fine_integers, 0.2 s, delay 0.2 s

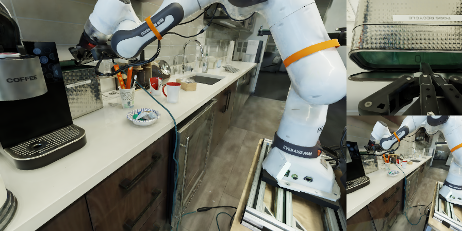R 841 228 245, 74 10 -67, -13 99 0, 0. Camera 86 637 351, 48 -77 -41, -84 -55 5
84093,22776,24494,-1463,22956,681,9

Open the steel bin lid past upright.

89664,23605,28002,-1505,20885,872,16
